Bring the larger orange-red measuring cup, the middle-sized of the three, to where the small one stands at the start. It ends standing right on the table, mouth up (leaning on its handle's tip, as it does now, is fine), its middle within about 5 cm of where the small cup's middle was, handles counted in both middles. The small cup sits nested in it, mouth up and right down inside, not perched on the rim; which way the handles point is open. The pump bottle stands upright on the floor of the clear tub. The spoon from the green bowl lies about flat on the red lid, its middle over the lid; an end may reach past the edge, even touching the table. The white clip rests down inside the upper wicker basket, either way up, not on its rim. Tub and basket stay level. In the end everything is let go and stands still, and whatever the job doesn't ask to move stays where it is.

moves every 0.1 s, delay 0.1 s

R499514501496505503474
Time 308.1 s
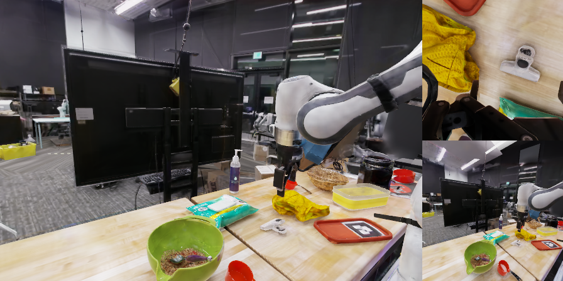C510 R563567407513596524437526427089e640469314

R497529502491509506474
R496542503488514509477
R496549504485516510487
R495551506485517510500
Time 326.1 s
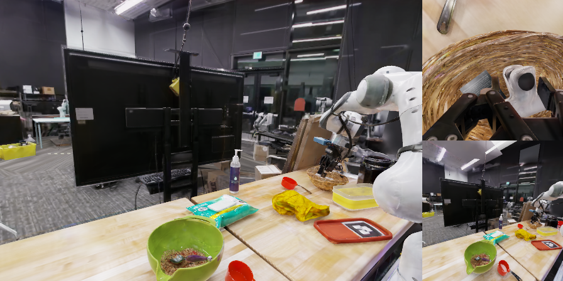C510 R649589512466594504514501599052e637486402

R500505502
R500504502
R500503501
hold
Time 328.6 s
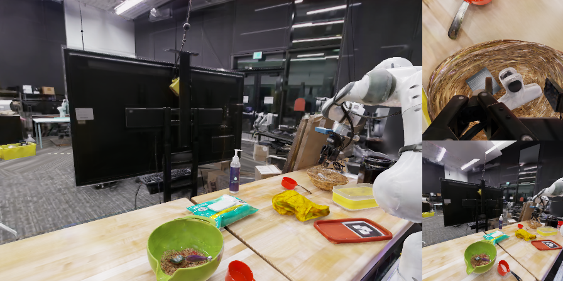C510 R649575512466594503512501599062e636483399

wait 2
R491499502e497499500
R467492505499498498500e488498501
R431482509497496496500e474496501
R391470509495494492500e459493500
R356459504495492489500e446491497
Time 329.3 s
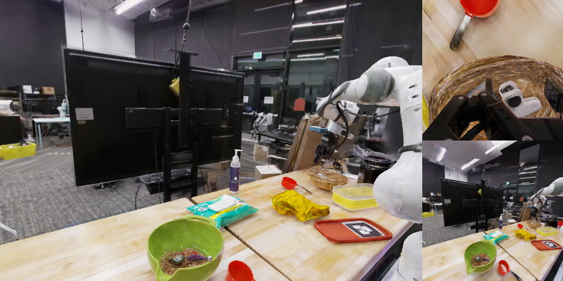C510 R639573514468595501510503599062e632482399

R390467501496494490500e458493497
R381463491497494489500e454493492
R374459479498495488500e453493488
R355453466500495486500e447492482
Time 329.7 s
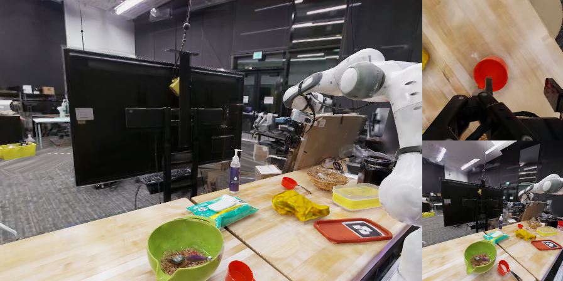C510 R598561513479597494502507600062e617480397

R391464472501497489500e459494485
R390462462503497489500e460494481
R399462456504498490500e464494479
R402462451505498490500e466495478
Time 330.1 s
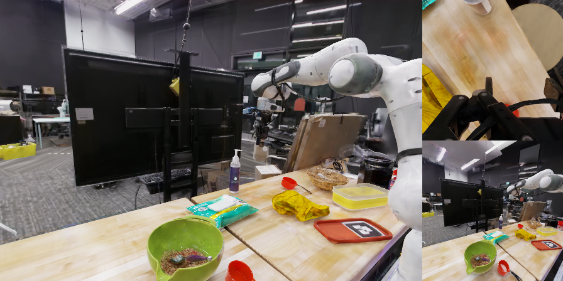C510 R558549501491599494498506600062e604477392

R412465452506498492500e470496478
R438474464505499495500e479497484
R469486482502500497500e489499492
R492496497
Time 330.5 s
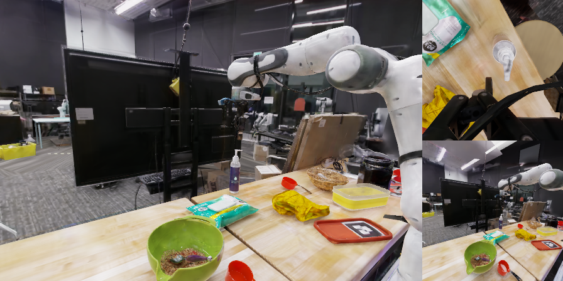C510 R531538486500600500497500600062e595476385

R503502505
R502504507
R499504505
R496503503
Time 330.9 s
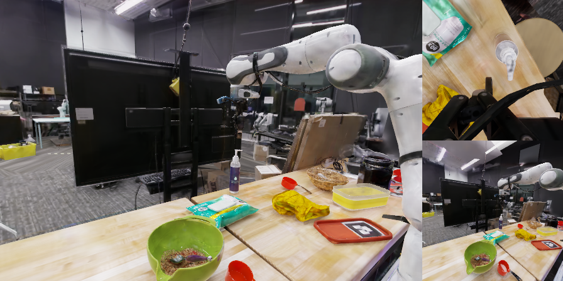C510 R532537486501600500498500600062e595475385

R495503502
R495501502
R496500501
R496499500
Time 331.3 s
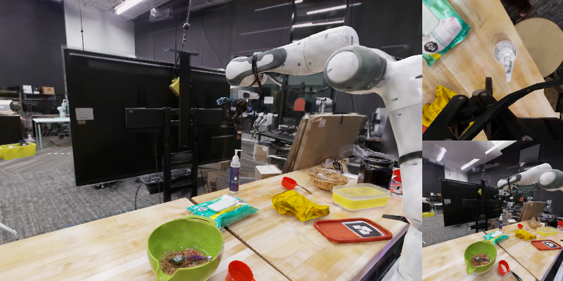C510 R532538487501600500498500600062e594476385

R497499498
R498499498
R499500498
hold
